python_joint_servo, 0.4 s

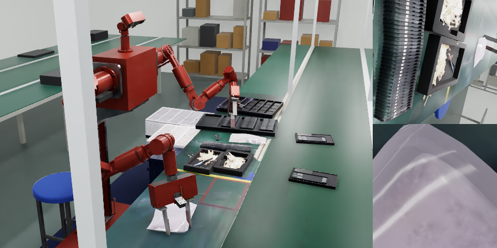R joints 140 -53 -105 -78 32 111 38, 450 -525 15, 18 -14 -97, -59 -80 0, 79. L joints -121 -92 52 -99 -55 128 -23, 429 327 119, 24 -85 -46, 19 -43 88, 82. Camera 896 -1679 841, -32 88 -34, 94 34 0
right.servo_j([2.442, -0.931, -1.835, -1.367, 0.561, 1.937, 0.658])
right.gripper.move(0.079)
left.servo_j([-2.105, -1.604, 0.908, -1.734, -0.951, 2.231, -0.408])
left.gripper.move(0.082)

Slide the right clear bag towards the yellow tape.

right.servo_j([2.405, -0.930, -1.809, -1.432, 0.559, 1.988, 0.736])
right.gripper.move(0.080)
left.servo_j([-2.105, -1.621, 0.917, -1.705, -0.975, 2.242, -0.392])
left.gripper.move(0.081)
